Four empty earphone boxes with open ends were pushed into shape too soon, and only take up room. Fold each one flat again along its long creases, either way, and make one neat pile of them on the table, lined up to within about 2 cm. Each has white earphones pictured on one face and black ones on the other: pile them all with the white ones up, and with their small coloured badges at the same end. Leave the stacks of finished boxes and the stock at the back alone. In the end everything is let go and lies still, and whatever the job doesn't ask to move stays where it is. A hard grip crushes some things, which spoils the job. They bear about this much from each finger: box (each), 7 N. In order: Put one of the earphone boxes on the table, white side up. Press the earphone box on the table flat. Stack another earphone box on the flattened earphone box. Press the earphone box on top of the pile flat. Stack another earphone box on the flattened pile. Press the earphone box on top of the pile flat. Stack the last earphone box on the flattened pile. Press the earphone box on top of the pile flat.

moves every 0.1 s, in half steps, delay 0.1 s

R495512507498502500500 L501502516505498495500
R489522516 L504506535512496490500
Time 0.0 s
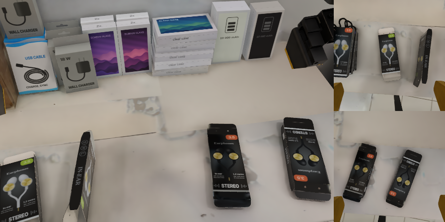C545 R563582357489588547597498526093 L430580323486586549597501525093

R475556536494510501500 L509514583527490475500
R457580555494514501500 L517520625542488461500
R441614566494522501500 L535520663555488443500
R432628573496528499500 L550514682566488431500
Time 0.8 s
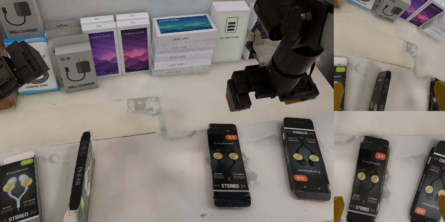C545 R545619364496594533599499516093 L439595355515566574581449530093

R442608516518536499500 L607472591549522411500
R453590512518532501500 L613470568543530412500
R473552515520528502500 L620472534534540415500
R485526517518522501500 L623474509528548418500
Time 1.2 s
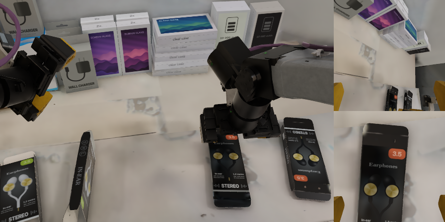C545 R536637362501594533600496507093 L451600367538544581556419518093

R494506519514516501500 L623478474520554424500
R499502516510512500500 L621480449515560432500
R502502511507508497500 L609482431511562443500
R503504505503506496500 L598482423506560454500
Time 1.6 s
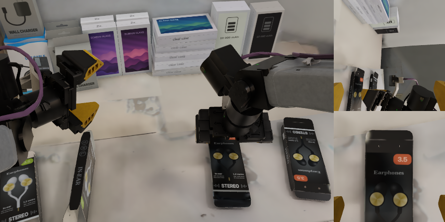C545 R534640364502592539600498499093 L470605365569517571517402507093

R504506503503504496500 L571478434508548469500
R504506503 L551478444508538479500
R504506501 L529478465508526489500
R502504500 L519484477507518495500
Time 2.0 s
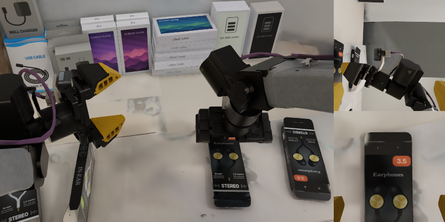C545 R534640364503592540600498498093 L480605357582504557501400506093

L513490484507512497500
L510496488504510499500
L510498490504508501500
L510502492502508500500
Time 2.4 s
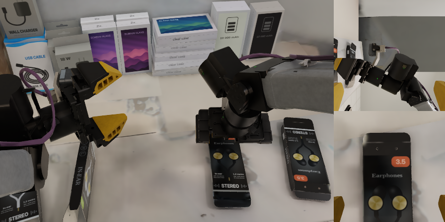C545 R534641364504591541600497497093 L481603356585501553499400503093

L507502493
L505502495
L503502496
hold
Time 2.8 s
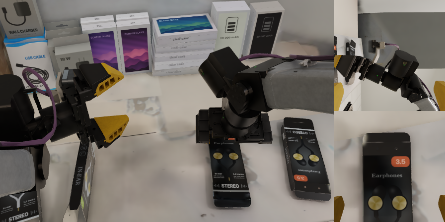C545 R534641364504591541600497497093 L482603355586501551499400503093

hold
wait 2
R498512500
R496526499
R494542497
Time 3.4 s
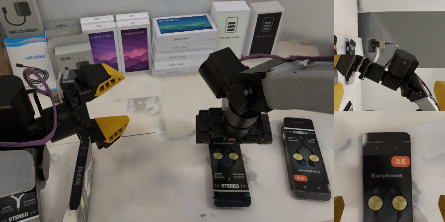C545 R534641364504591541600497497093 L482603355586501550499400502093

R494544499
R493538503
R492518509
R492512509506502503500
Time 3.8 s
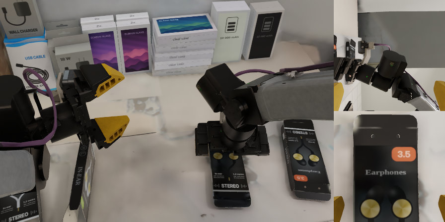C545 R534649362505592538600495498093 L482603354586501550499400502093

R495512507
R497516504
R500518502
R499516504
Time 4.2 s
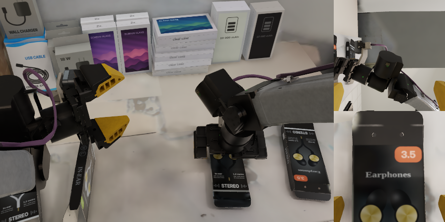C545 R534652362504592539600496497093 L482603355587501550499400502093

R499510506
R499508504
R499508504
R500506502
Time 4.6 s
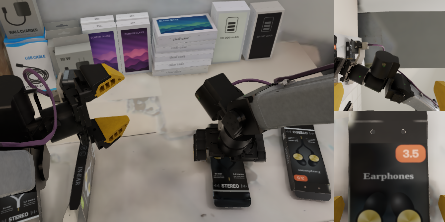C545 R534654362504592540600497497093 L482603354587501550499400502093

R500504502
hold
hold
hold
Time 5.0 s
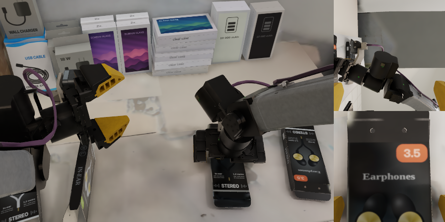C545 R534654362504591540600497497093 L482603354587501550499400502093

hold
hold
R500500500500500500479
R500498500500500500479
R500494502500500500489
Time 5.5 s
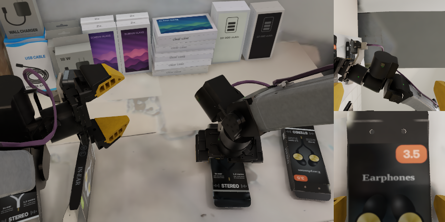C545 R534655363504591541600497497084 L482603354587501550499400502093

R500492500
R498480502
R497470504
R497458504
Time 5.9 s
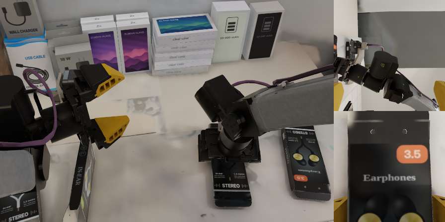C545 R534654363505591541600496497074 L482603354587501550499400502093

R497446507
R497450507
R497456506
R499464504
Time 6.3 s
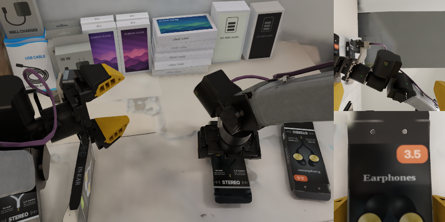C545 R534652363505592540600496497074 L482603354587501550499400502093

R497466504
R497466506
R497466507
R497470507
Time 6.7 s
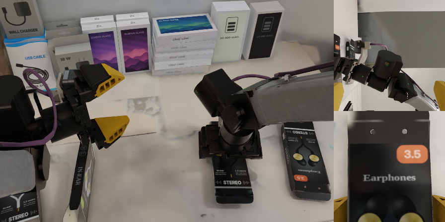C545 R534651363506592539600495497074 L482603354587501550499400502093

R497482506
R500496500
hold
hold
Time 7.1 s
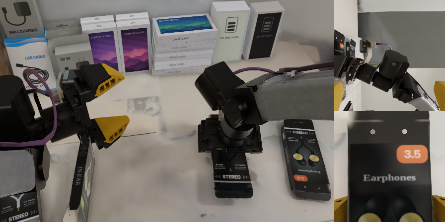C545 R533647364504591541600497497074 L482603354587501550499400502093

hold
hold
R498488502
R498474502
R493448505499500504500
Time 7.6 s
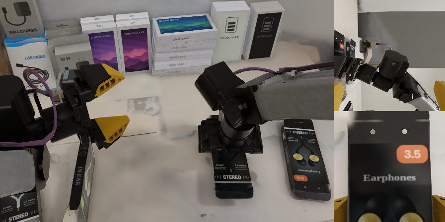C545 R533647363505591540600496497074 L482603354586501550499400502093

R491428504501502506500
R468434517505508527500
R449450525506514544500
R417472543506520576500
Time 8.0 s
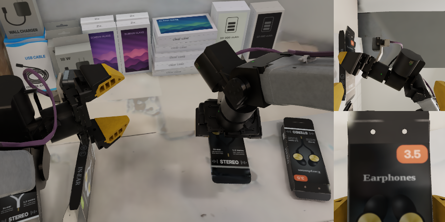C545 R531637366501590543600500496074 L482603354587501550499400502093

R388474569512524602500
R367456583516520623500
R361446580514514631500
R371432561508500632500
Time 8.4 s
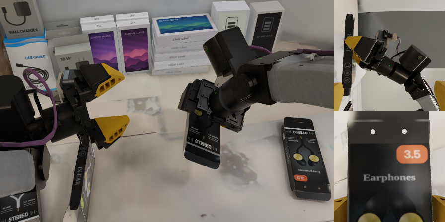C545 R518631375467580551588545485074 L482603354587501550499400502093

R379412547508488630500
R400390522509474624500 L502500502
R416376501511462618500 L504498503
R438380472512452602500 L517500505
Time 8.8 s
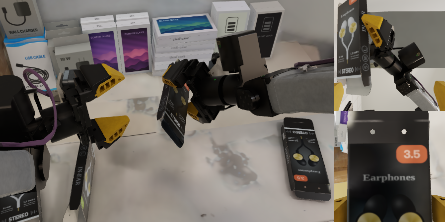C545 R503621382429548552548587486074 L482603354587501550499400503093

R456388451512446588500 L531498510
R472412444512450565500 L539498511
R484432444512456547500 L538496515
R492460458511468530500 L520494514
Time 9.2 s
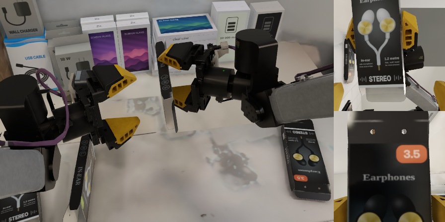C545 R498607378408513538511599493074 L488604355588501548499400503093

R496482469509478518500 L506492513502494500500
R498500479504486509500 L496490511502494500500
R499510486503490505500 L494490509
R500514490501492504500 L497490507
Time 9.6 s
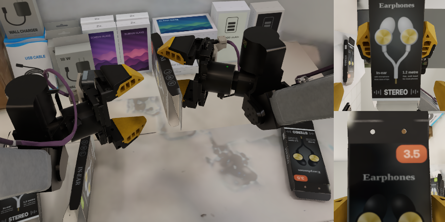C545 R497601375405503530503600497074 L490604355587501549499400504093

R501516492502494502500 L497490507
R501514494 L497490506
R501504494 L497490506
R500496498 L499490504
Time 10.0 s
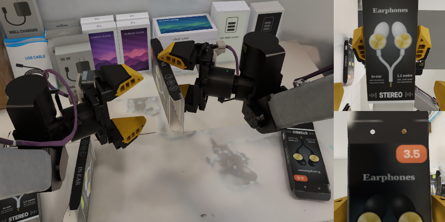C545 R497604374404503528502600496074 L490605356587502550499400504093

R500496500 L499490504
L498492502
L498494502
L500496500
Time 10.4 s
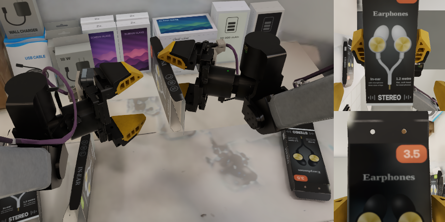C545 R497603374404501527501600498074 L490604356587501550499400504093

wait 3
L510500500502502500500
L522500502502504502500
L535500507503504505500
L543500510501504504500
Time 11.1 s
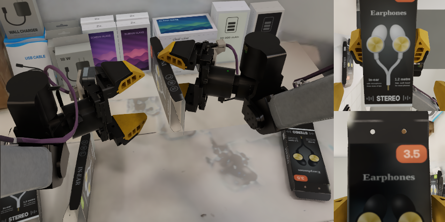C545 R497603374404502527501600498074 L491603357587501549500400503093

L535504509
L527510509
L522514510
L522512510
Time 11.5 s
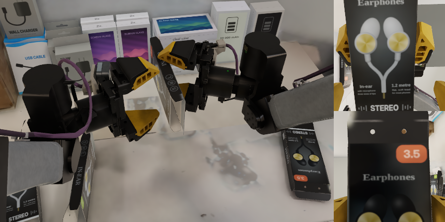C545 R497603374404502527501600498074 L497602357588502548501400501093

L521512510
L517510509
L517512509
L519512510
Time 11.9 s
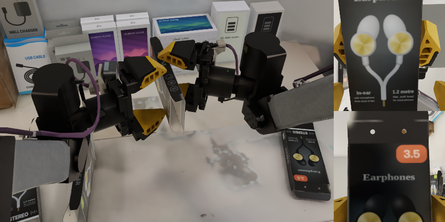C545 R497603374404502527501600498074 L500602358588502548502400501093

L515512507
L509510506
L505510505
L505508505
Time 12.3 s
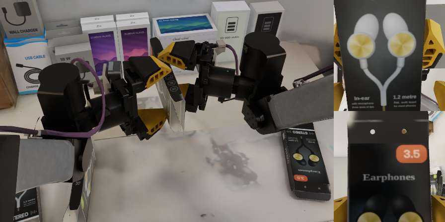C545 R497603374404502527501600497074 L501602358588502548502400502093

L506508503
L506510503
L504510503
L502506502
